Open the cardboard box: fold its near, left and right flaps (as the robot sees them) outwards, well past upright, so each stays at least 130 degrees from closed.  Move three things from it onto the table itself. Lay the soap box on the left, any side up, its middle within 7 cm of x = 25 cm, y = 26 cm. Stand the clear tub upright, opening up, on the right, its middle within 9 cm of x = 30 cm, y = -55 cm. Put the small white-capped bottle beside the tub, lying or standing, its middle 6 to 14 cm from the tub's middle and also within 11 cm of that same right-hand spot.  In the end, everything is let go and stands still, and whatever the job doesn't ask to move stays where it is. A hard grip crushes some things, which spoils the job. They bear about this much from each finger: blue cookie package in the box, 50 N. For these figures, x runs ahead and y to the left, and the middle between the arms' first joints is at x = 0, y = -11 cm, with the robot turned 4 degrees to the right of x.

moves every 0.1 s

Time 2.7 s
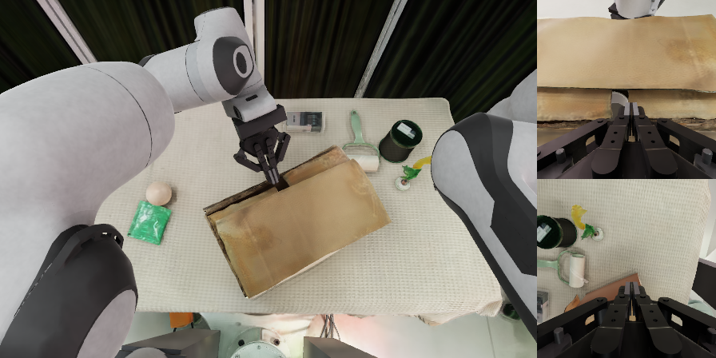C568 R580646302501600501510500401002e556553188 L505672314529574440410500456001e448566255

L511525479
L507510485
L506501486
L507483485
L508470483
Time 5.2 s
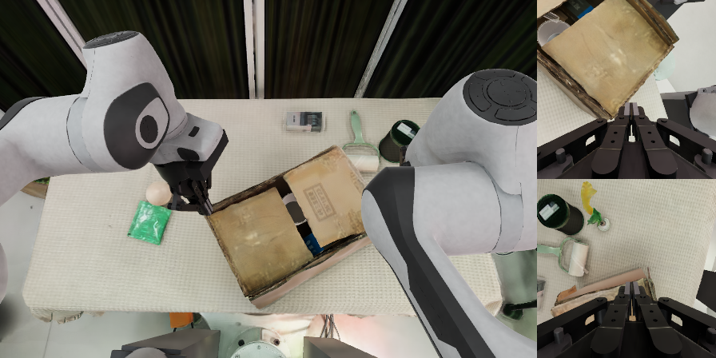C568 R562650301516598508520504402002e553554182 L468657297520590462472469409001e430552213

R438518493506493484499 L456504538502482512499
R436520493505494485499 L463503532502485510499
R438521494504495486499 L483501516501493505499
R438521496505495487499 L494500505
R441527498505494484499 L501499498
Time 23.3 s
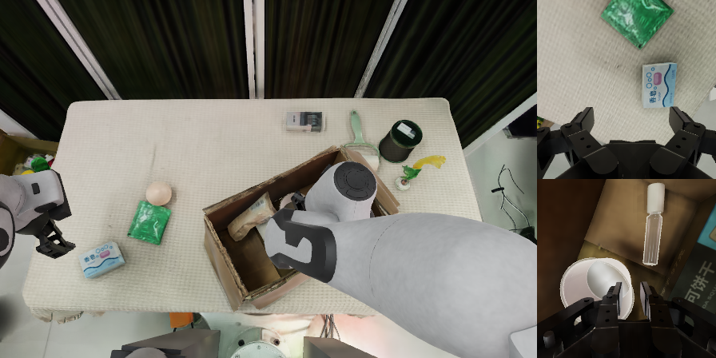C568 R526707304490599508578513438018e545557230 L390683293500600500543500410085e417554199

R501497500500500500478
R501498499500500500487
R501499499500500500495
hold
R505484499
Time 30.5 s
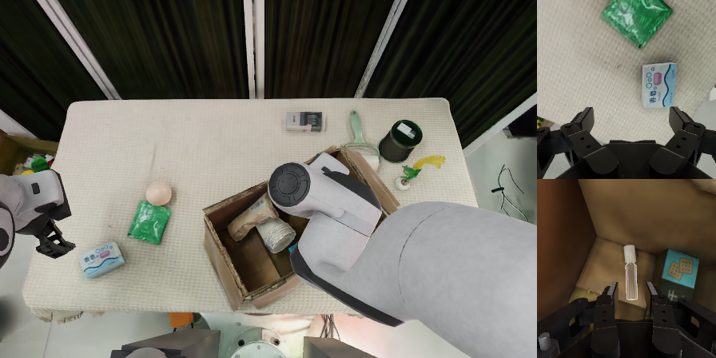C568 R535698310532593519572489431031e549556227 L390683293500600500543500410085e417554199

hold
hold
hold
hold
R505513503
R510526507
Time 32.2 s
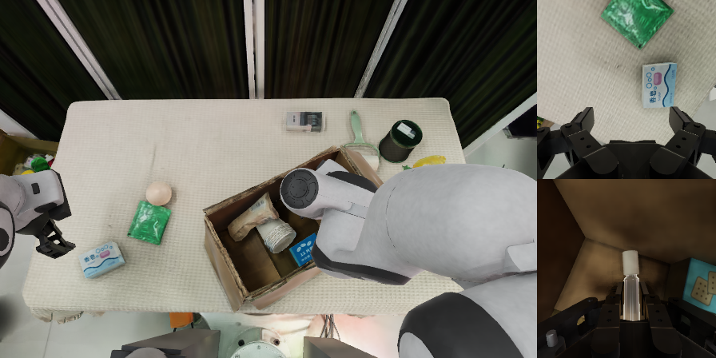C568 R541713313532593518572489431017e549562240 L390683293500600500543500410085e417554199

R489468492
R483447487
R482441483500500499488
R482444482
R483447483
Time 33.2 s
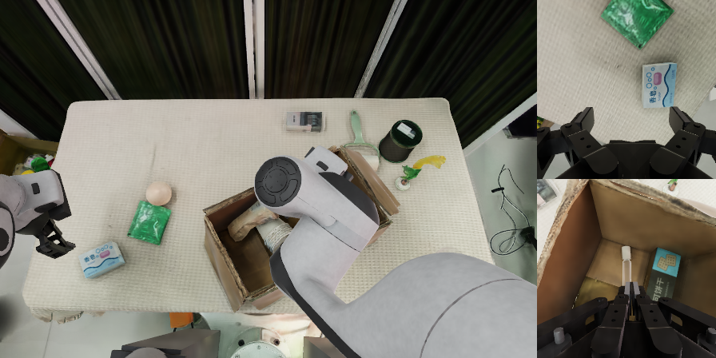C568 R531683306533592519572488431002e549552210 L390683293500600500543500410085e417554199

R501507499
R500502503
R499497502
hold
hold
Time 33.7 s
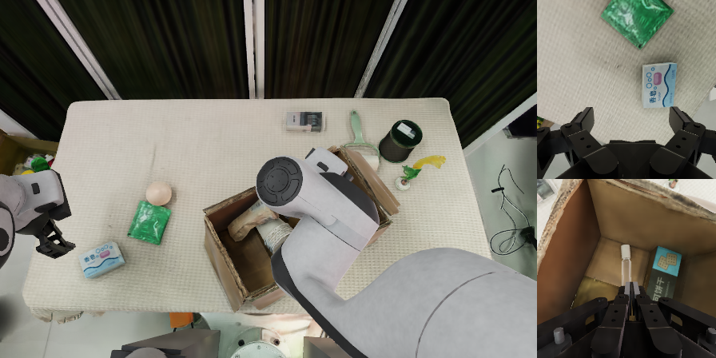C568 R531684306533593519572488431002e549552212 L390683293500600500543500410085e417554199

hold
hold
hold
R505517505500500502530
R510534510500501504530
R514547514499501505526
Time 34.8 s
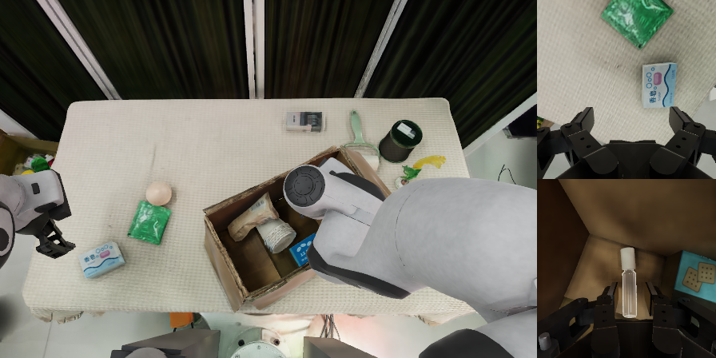C568 R539709312528594518571492430031e549560237 L390683293500600500543500410085e417554199

R503510504
R502507502
R501502502500499500469
R500501502500499500469
R500501501500500500473
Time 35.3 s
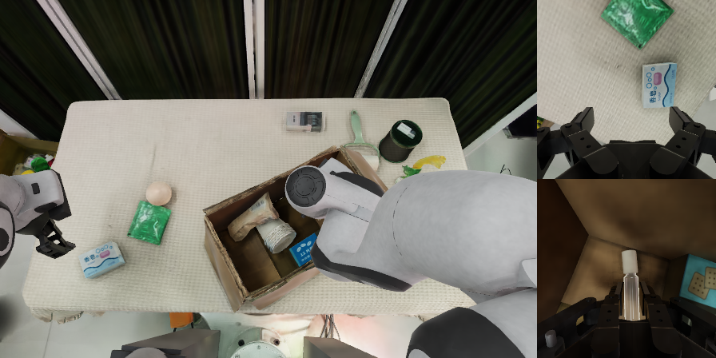C568 R539711313528594518572492431017e549561240 L390683293500600500543500410085e417554199

R500501500500500500482
R500501500500500500485
R500501500500500500485
R497491498500500500485
R494481496
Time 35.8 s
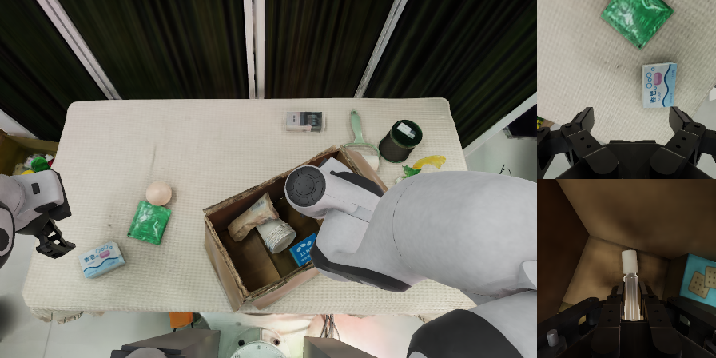C568 R539709313528594518572492431015e549560238 L390683293500600500543500410085e417554199

R491467492
R491461489
R489457486
R489454485
R489453485
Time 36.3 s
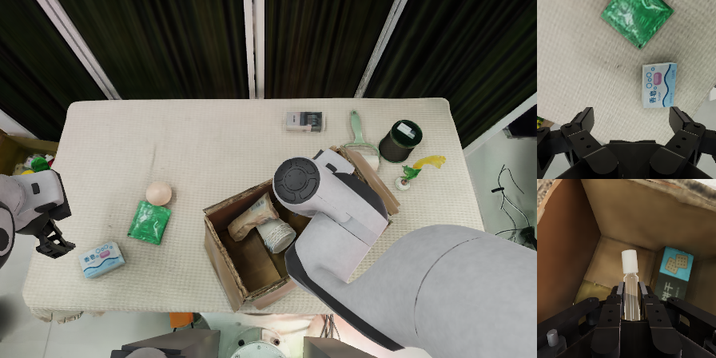C568 R533688308528594519572492431015e549553217 L390683293500600500543500410085e417554199

R490455485
R494476491
R499494496
R502505499
hold
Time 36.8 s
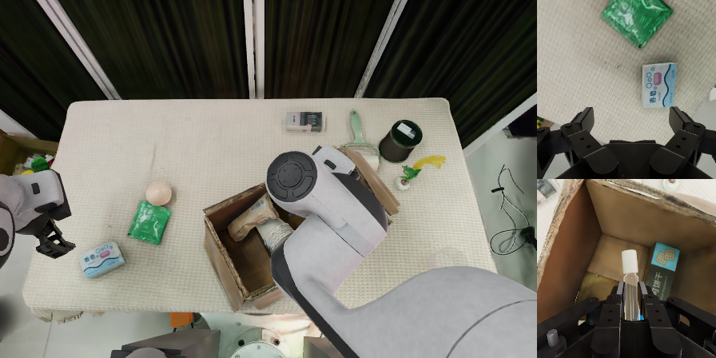C568 R531680305528594518572492431015e551552207 L390683293500600500543500410085e417554199

R500497500
hold
hold
hold
hold
R511480495500505500490
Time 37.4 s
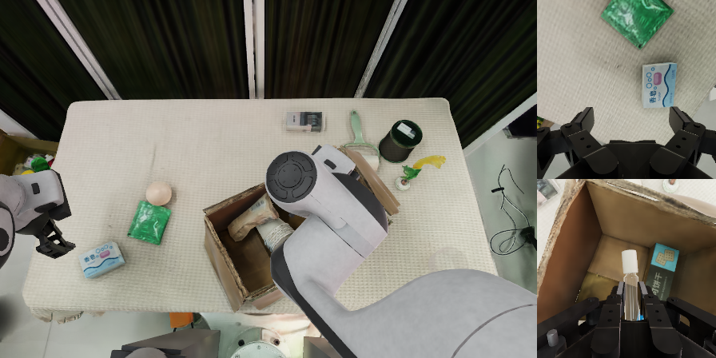C568 R531679305528594518571492430015e551552204 L390683293500600500543500410085e417554199

R522461491500509501490
R535450489500512501490
R538458489499513502490
R545475493498513501490
R549481497499512501490
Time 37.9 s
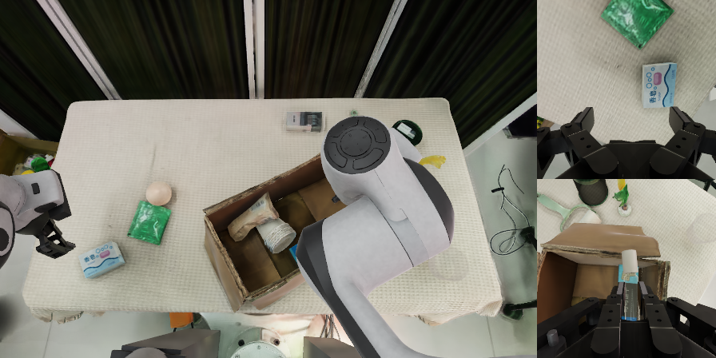C568 R551659300530595510553492415015e556553187 L390683293500600500543500410085e417554199

R557494500500512501490
R562501503500512500490
R562514504500512500490
R557521506500511500490
R550531505500510500490
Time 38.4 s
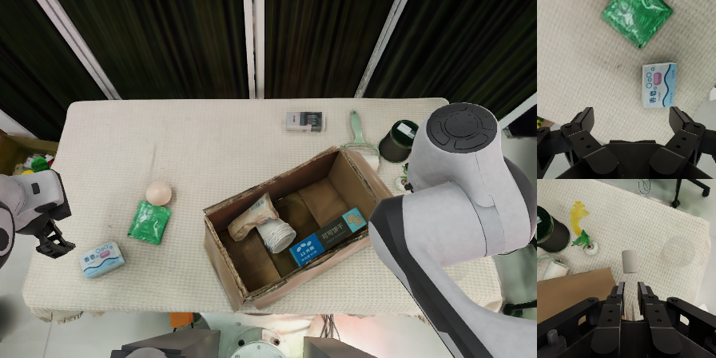C568 R582664300531595503532492406015e557553192 L390683293500600500543500410085e417554199

R547537505501510499490
R539548504501510499490
R534555503501510499490
R530560503500510500490
R530560504501509499490
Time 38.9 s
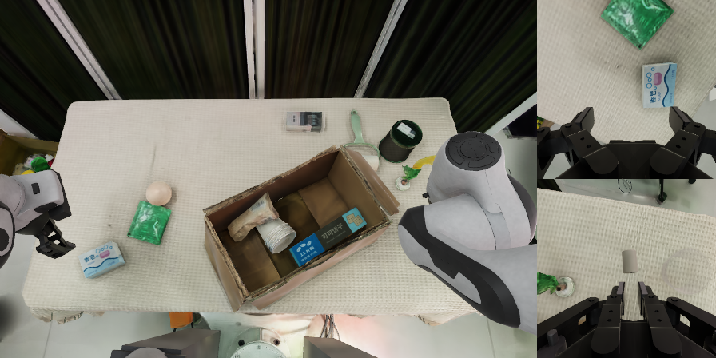C568 R601691300532595497514492401015e561554217 L390683293500600500543500410085e417554199

R520557504501505499490
R509556504
R502540503
R503526504
R502508503501501500521
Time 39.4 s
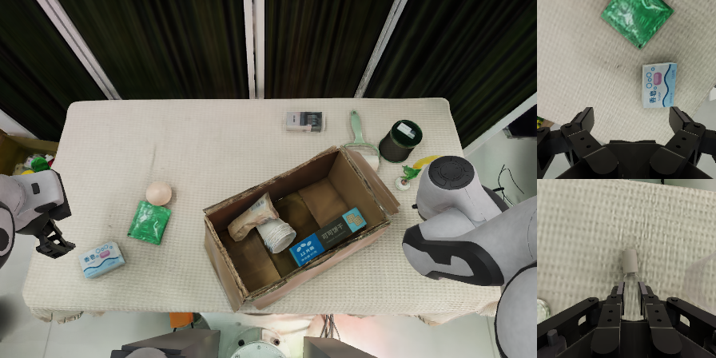C568 R605712300532595496511492401015e566561239 L390683293500600500543500410085e417554199

R501502501500501500521
R501500500500500500521
R501500500500500500513
R500482500500500500505
R500464500
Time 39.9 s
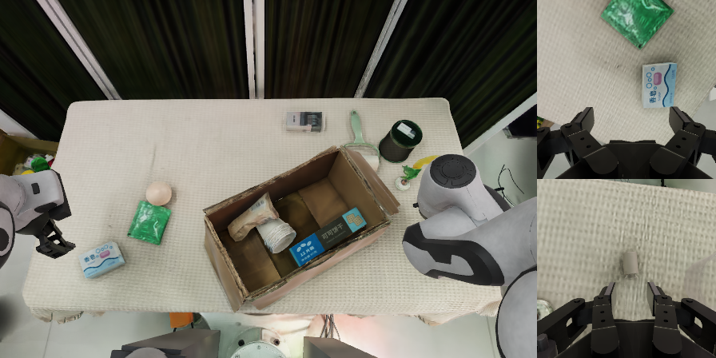C568 R606708301532595497511493401036e566560236 L390683293500600500543500410085e417554199

R499448498500500500540
R498448497499500500540
R499448497499500500540
R499445499499500500537
R498448498500500501530
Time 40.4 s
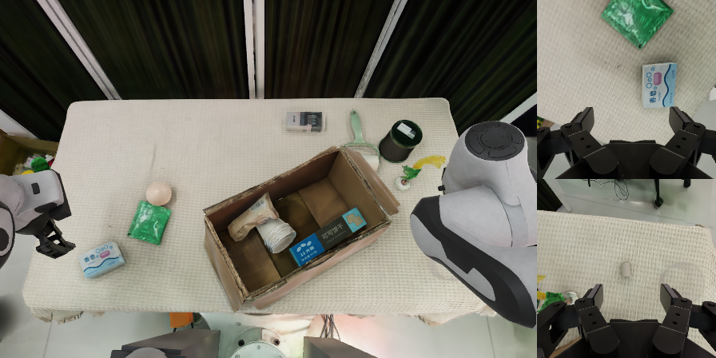C568 R605679301533594497511493401068e560552211 L390683293500600500543500410085e417554199

R498455498499500501521
R499479499499500500513
R499495501499500500505
R499505501
R500502501
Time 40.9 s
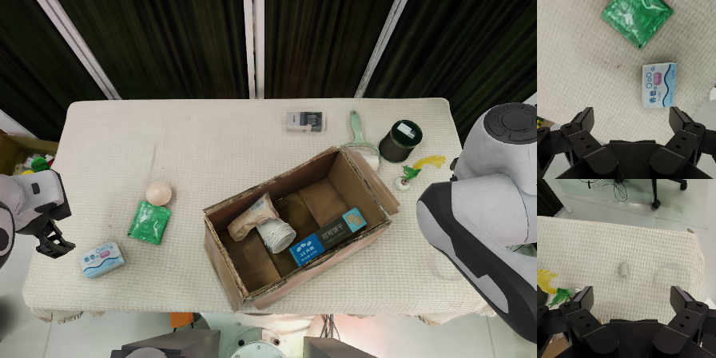C568 R605671300533594496511492401085e559552204 L390683293500600500543500410085e417554199

hold
hold
hold
hold
hold
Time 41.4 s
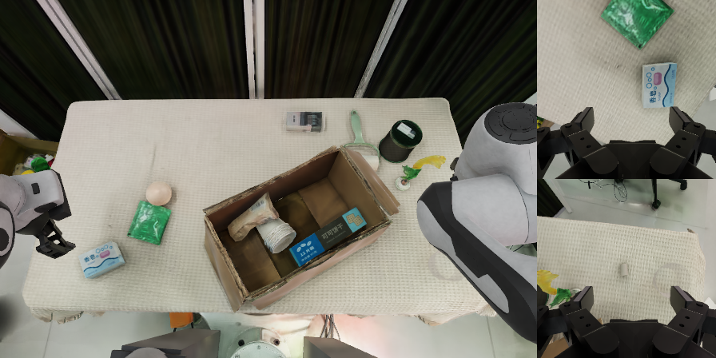C568 R605671300533594496511492401085e559552204 L390683293500600500543500410085e417554199

hold
hold
hold
hold
hold
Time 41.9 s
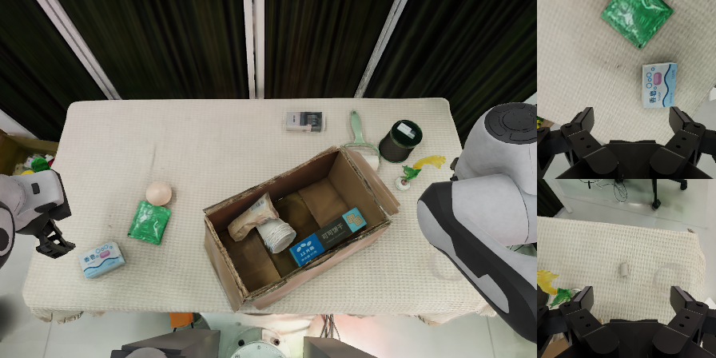C568 R605671300533594496511492401085e559552204 L390683293500600500543500410085e417554199

hold
hold
hold
hold
hold
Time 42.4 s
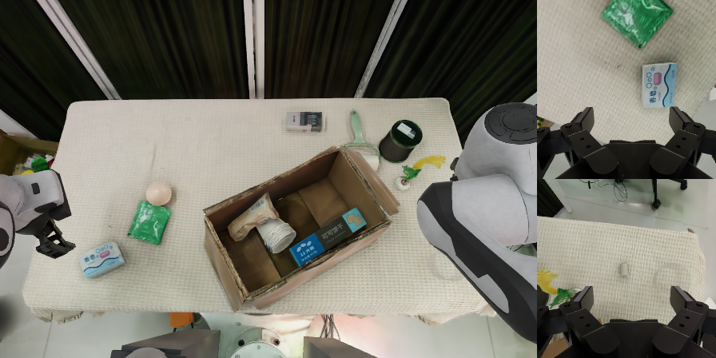C568 R605671300533594496511492401085e559552204 L390683293500600500543500410085e417554199

done
